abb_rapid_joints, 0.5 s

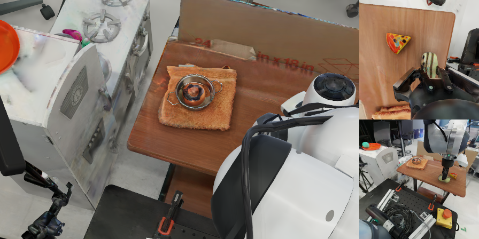R joints -19 23 7 -131 -22 153 -90, 514 -118 29, -2 -13 -99, -99 -12 4, 41. Camera 61 30 1044, 41 15 -90, 35 -94 0
MoveAbsJ [-19.5,23.4,6.8,-130.6,-22.4,153.0,-90.4], vmax, fine, tool0;
g_MoveTo 40.9;

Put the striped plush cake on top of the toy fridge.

MoveAbsJ [-15.9,11.7,12.6,-133.6,-15.9,142.7,-82.2], vmax, fine, tool0;
g_MoveTo 0.8;
